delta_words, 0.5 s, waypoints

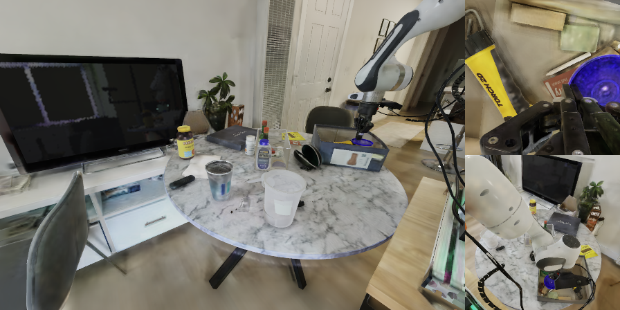R 617 311 851, -1 100 -1, -13 -1 -99, 3. Camera 430, 0 43 90, 100 0 0

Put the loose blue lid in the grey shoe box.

R right 6 down 52 away 6 ccw 1 close 3
